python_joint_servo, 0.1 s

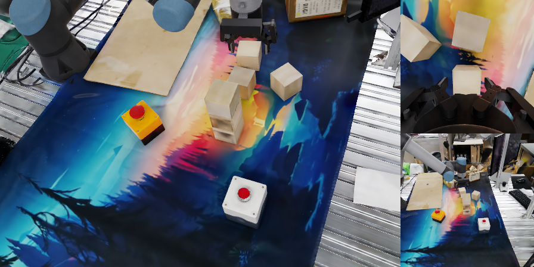R joints -174 -65 109 -133 -90 81, 545 187 51, 0 -1 -100, -97 -25 0, 85. Camera 853 -436 770, -37 39 -84, 88 45 -18
arm.servo_j([-3.044, -1.143, 1.899, -2.323, -1.574, 1.421])
arm.gripper.move(0.085)

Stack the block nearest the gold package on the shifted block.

arm.servo_j([-3.044, -1.136, 1.907, -2.337, -1.574, 1.421])
arm.gripper.move(0.081)
